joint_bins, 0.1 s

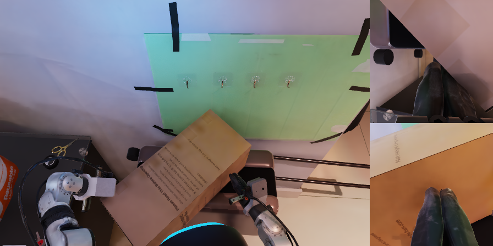R joints 23 -11 -2 -11 21 1 17, 275 -169 184, 97 19 -18, 15 -96 -22, 0. L joints -56 37 -20 75 29 -48 -75, 340 189 185, 10 -42 -90, -91 33 -25, 0. Camera 3 4 946, 55 -9 -83, -26 -96 -6

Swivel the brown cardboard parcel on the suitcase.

121 134 132 131 124 127 121 0 137 129 129 105 125 141 121 0
